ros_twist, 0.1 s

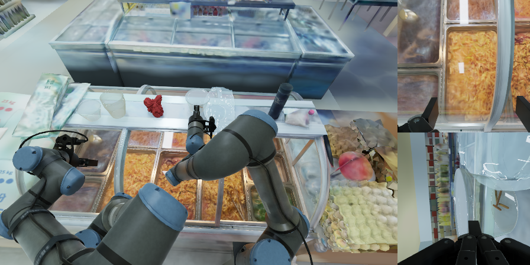R 689 -34 666, 98 0 -21, -21 -1 -98, 0. L 339 449 635, 45 1 -89, 0 -100 -1, 88. Camera -66 -61 1406, 62 1 -78, 4 -100 2

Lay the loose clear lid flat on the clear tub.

right_twist: {linear: {x: -0.167, y: -0.022, z: 0.180}, angular: {x: 0.00, y: 0.65, z: 0.00}}
right_gripper: {position: 0.040}
left_twist: {linear: {x: 0.000, y: 0.000, z: 0.000}, angular: {x: 0.00, y: 0.00, z: 0.00}}
left_gripper: {position: 0.088}
